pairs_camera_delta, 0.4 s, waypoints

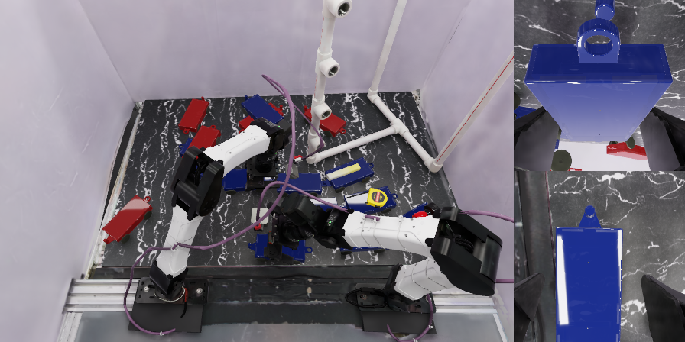R 45 196 888, -69 29 66, 9 -87 48, 91. L -23 26 1018, -10 49 87, 5 87 -49, 71. Camera 939, -5 -53 -84

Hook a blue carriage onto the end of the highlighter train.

R: position x=+0 y=+0 z=+0 grip=+1 | L: position x=+1 y=+5 z=+6 rotation rx=-0.7 ry=-0.2 rz=-0.2 grip=-12
